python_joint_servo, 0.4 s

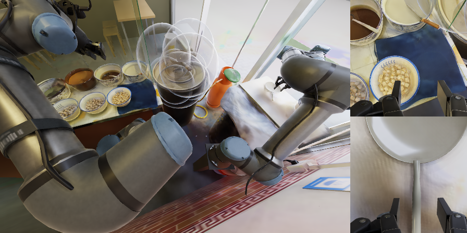R joints -127 -136 -59 -80 90 -9, 519 -874 96, -8 4 -100, -49 -87 0, 44. L joints -46 -54 -110 -84 69 41, 383 361 430, 49 -2 -87, -3 -100 0, 43. Camera -134 -2 747, 50 -2 -86, 0 -100 2
right.servo_j([-2.223, -2.368, -1.029, -1.401, 1.563, -0.155])
right.gripper.move(0.044)
left.servo_j([-0.797, -0.949, -1.916, -1.471, 1.209, 0.712])
left.gripper.move(0.043)

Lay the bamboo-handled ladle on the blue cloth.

right.servo_j([-2.210, -2.192, -1.109, -1.498, 1.564, -0.141])
right.gripper.move(0.088)
left.gripper.move(0.042)
